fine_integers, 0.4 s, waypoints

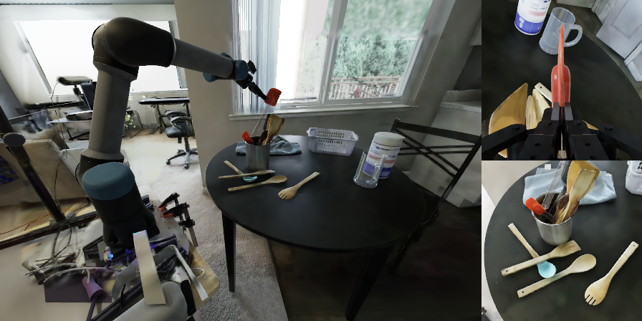R 698 34 375, 25 -77 -59, -78 -52 35, 1. Camera 3 -568 496, 59 67 -46, 74 -67 -3
69798,3385,37456,21311,-9115,7783,119

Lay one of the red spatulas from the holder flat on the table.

69616,-932,41934,23121,-7420,5161,22
